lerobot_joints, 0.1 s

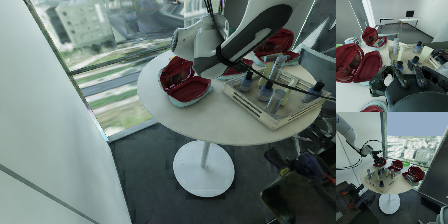R joints 43 44 -24 -95 -36 97 -42, 576 27 142, -12 -89 -45, -99 14 -1, 49. Camera 146 562 500, 67 -26 -70, -43 -90 -8
{"j1.pos": 43.1, "j2.pos": 44.1, "j3.pos": -24.1, "j4.pos": -94.7, "j5.pos": -36.3, "j6.pos": 97.2, "j7.pos": -42.2, "grip.pos": 56}

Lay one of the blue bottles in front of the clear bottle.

{"j1.pos": 43.7, "j2.pos": 52.9, "j3.pos": -23.3, "j4.pos": -85.0, "j5.pos": -35.2, "j6.pos": 90.4, "j7.pos": -42.2, "grip.pos": 55}
